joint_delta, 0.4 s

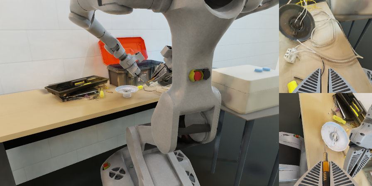R joints 48 -75 -160 -144 36 -26 5, 434 -77 125, 41 52 -75, 89 -3 46, 14. L joints -5 25 119 -70 -64 8 -41, 559 -90 59, 0 -65 -76, -100 3 -2, 16. Camera -496 372 406, 88 -34 -34, -36 -93 0

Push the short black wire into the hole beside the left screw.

R502502498500502501499486 L507497496506491503505501
